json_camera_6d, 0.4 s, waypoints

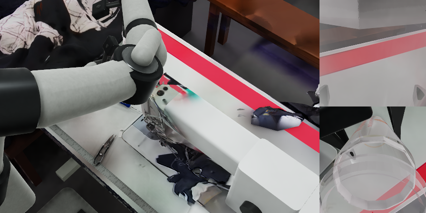R -63 -204 1098, 1 54 84, -5 -84 54, 84. L -66 -138 1202, 90 -26 34, 41 76 -50, 69. Camera 1034, -1 -54 -84
{"right": {"position": [-0.063, -0.204, 1.098], "rotation": [-0.999, 0.048, -0.015, -0.049, -0.838, 0.544], "gripper": 0.084}, "left": {"position": [-0.066, -0.138, 1.202], "rotation": [0.130, -0.596, -0.792, 0.410, 0.760, -0.504], "gripper": 0.069}}

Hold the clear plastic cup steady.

{"right": {"position": [-0.065, -0.195, 1.066], "rotation": [-0.998, 0.059, -0.023, -0.062, -0.838, 0.543], "gripper": 0.081}, "left": {"position": [-0.065, -0.137, 1.201], "rotation": [0.131, -0.595, -0.793, 0.407, 0.762, -0.504], "gripper": 0.067}}
